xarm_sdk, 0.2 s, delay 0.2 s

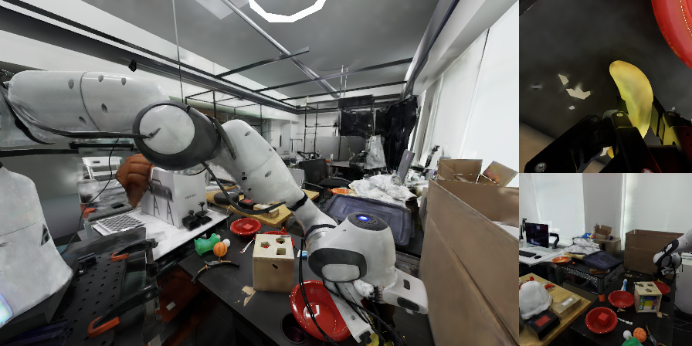R 672 -381 33, 20 -11 -97, 49 87 1, 25. Camera 235 -476 532, 56 81 -20, 82 -57 -1
arm.set_servo_cartesian([671.9, -381.4, 32.7, 179.6, 13.2, 150.4])
arm.set_gripper_position(245)

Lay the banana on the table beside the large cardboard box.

arm.set_servo_cartesian([681.9, -381.5, 20.4, 180.1, 14.1, 151.2])
arm.set_gripper_position(4)
